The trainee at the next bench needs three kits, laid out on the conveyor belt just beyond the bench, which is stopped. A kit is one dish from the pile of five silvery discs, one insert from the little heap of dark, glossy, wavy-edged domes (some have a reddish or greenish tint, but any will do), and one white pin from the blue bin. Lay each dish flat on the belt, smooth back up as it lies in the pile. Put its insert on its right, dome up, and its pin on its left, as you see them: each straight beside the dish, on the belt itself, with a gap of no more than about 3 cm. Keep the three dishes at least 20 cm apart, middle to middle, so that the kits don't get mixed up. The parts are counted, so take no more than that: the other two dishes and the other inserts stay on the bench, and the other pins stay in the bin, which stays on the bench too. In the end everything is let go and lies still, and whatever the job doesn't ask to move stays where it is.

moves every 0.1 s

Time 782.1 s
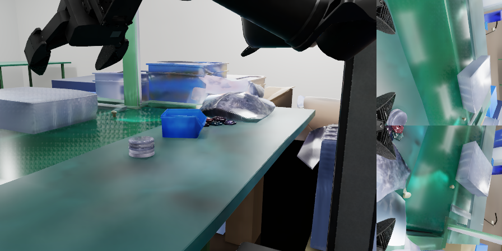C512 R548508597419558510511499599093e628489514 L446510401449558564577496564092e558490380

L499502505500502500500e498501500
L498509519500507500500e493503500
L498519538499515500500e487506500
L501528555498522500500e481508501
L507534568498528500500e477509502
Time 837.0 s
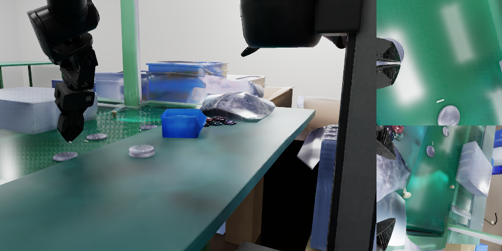C512 R548508597419558510511499599093e628489514 L417561471471589535575499566001e460445392

L473514438496497499500e508499478
L486509460497498499500e505499487
L495504483e502500495
L499502496
hold
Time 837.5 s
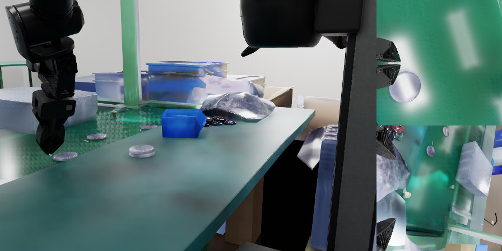C512 R548508597419558510511499599093e628489514 L411564458471591531574500567001e462445387

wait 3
L501506500
L501511500
L501513500
L501508499
L501505500500500500514
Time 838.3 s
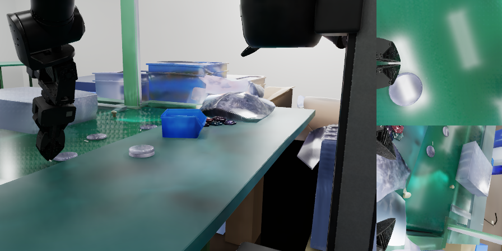C512 R548508597419558510511499599093e628489514 L411567458471591531574500567002e462447388

L500504501500500500509
L501503500500500500506
hold
L501495500
L501489499
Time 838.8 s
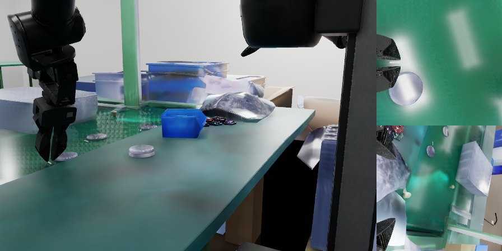C512 R548508597419558510511499599093e628489514 L412567458472591531574500567009e462447388

L499488500
L498487501500500500540
L500486501500500500540
L498483501500500500540
L499486500500500500525
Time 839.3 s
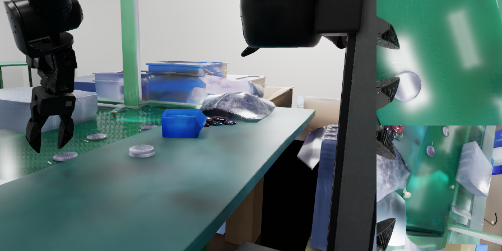C512 R548508597419558510511499599093e628489514 L411561458472591531574500567051e462444386

L498491501501500501514
L500497500500500500506
hold
hold
hold
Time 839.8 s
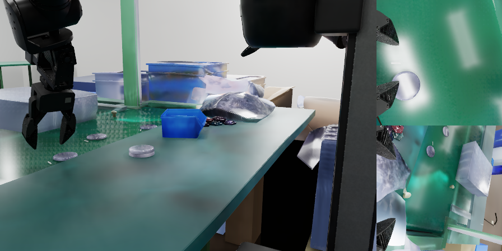C512 R548508597419558510511499599093e628489514 L411559458472591531574500567060e463443384

hold
L500499500502500500500e502501496
L502497499507501500500e508504485
L505493495512503501500e516505471
L506486487516505502500e525504459
L507476479517507504500e533500452
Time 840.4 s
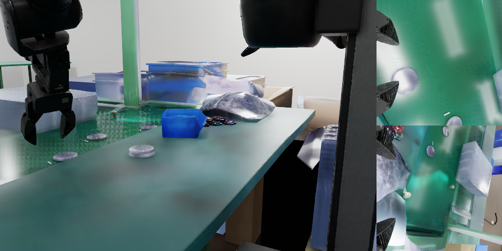C512 R548508597419558510511499599093e628489514 L413554456472582549579490561060e470443373

L507465468515510506500e539493449
L513457461512514508500e542483451
L517453457508517510500e542474457
L525456457503519509500e539469465
L527462461499518508500e533469474
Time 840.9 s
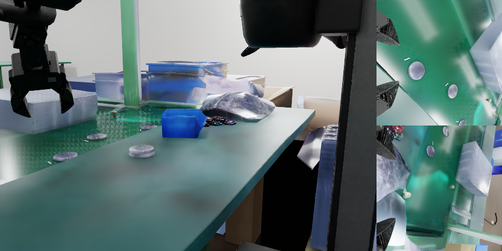C512 R548508597419558510511499599093e628489514 L421533437479570568594495533060e488435352

L524470469498515506500e525472483
L517483481498510503500e514481491
L509494492498505501500e506492497
L504498499
L502499500
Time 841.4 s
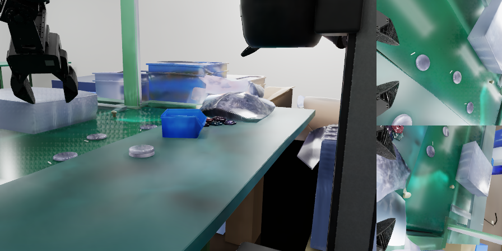C512 R548508597419558510511499599093e628489514 L427527431485571569598500522060e494428348

hold
hold
hold
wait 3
R496503498500498500500e499501501
R484512492500493500500e495504504
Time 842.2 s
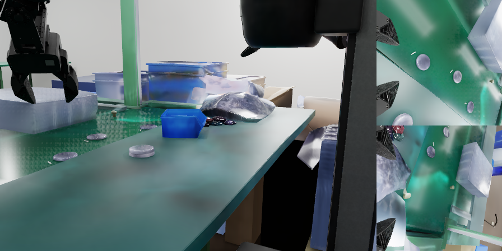C512 R547509597419558508509499600093e627490515 L427527431485571569598500521060e495428348

R469525482500486500500e489508508
R455536469499479499500e484511511
R447545455499474498500e480512514
R445550441500469497500e477513514
R450554430501466495500e476512514
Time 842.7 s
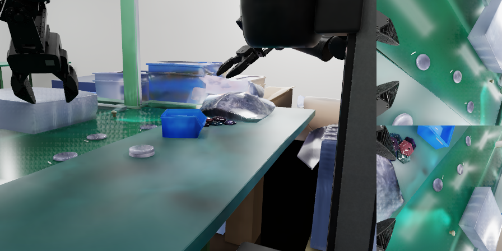C512 R525530576426562474466498594093e619495520 L427527431485571569598500521060e495428348

R459553425502464494500e476511514
R470548424502465494500e478509513
R482542433502469494500e481507511
R492532448502475495500e485505508
R497519468501484497500e491503505
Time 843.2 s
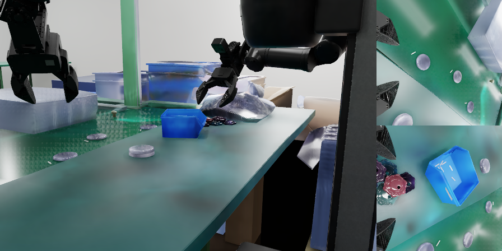C512 R514551544455570445423500563093e610498525 L427527431485571569598500521060e495428348

R498507487500494499500e496501503
R499501498
hold
hold
hold
R500504500500500500467
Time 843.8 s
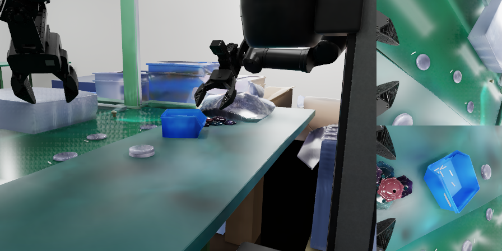C512 R514553543457570444421501561091e610498527 L427527431485571569598500521060e495428348

R499508500500500500467
R499510499500500500472e509494515
R499508499500500500487e512491520
R504509498
R503509497
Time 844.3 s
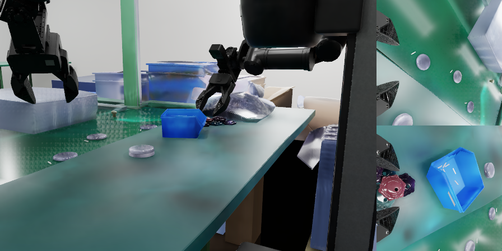C512 R513556543457570444421500561060e612496532 L427527431485571569598500521060e495428348

R501507498e505496509
R500506499e505495511
R503506499
R502505498
R501505499
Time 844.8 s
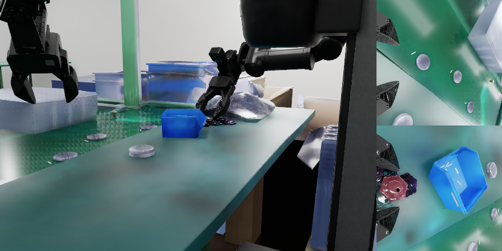C512 R514559542457571444421501561060e613495534 L427527431485571569598500521060e495428348

R501504499
R500502500500499500460
R500500500501499500460
R500499500500500500460
R500500499500500500460
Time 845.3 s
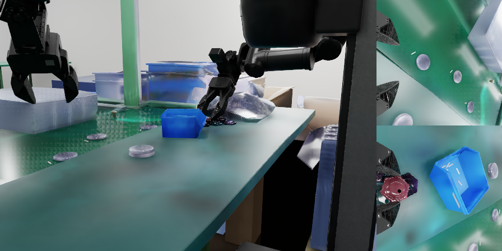C512 R513559542457571444421500561044e613495534 L427527431485571569598500521060e495428348

R501501499500500500460
R501501500500500500460
R501494500
R500488500
R499489500
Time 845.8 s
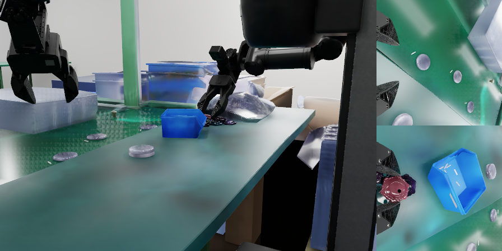C512 R514557542457571444421500561044e614495534 L427527431485571569598500521060e495428348

R500495500
R500499500e503498504
hold
hold
hold
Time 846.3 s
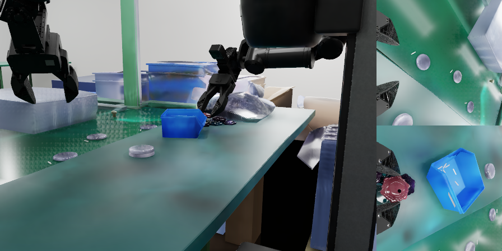C512 R514556542457571444421500561044e613495535 L427527431485571569598500521060e495428348

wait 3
R494500500499501501490e498501501
R477500498497504503490e490504502
R454501495495508505490e477508504
R434500491492511506490e466511505
R421499488491513506490e456511507
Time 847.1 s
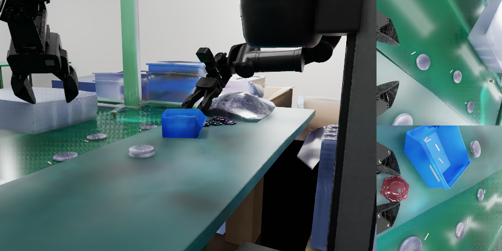C512 R493557540445563445430501572044e604498537 L427527431485571569598500521060e495428348

R412499487492514504490e448510509
R410500485493513502490e442506510
R412502485496512500490e438501511
R419504486499511497490e438496511
R429505489502510496490e441491510
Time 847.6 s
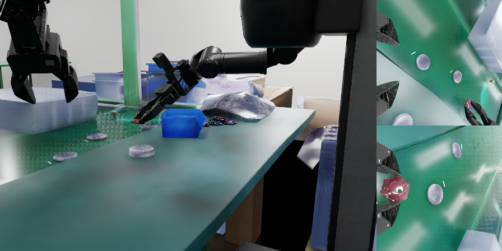C512 R452560534432559456451508587044e577499541 L427527431485571569598500521060e495428348

R439506494506509495490e445487509
R452506499508507494490e451485508
R463503502508505494490e459485507
R475501506507504496490e470487505
R485500505505502498490e482492503
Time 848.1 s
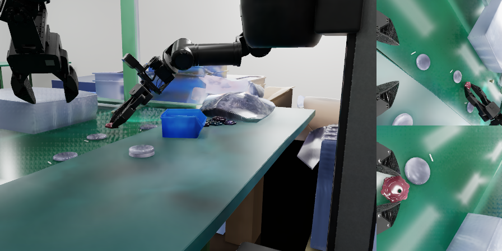C512 R433563535434570472462501592044e557493544 L427527431485571569598500521060e495428348

R494500502e492496501
R498499500
hold
R498499501
R498499501
R498498500
